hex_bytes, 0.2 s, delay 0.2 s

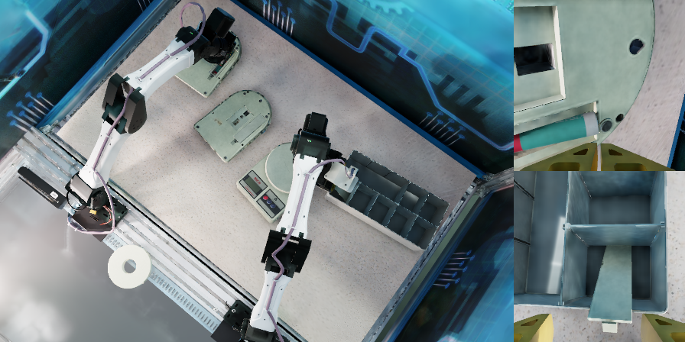R 216 1152 241, 55 82 -16, -48 15 -87, 41. L -84 1211 662, 31 86 42, 51 -52 69, 0. Camera 1281, 0 98 22, 100 0 0

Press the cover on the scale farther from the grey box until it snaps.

8008008008008008008C7806744886895809809FFF
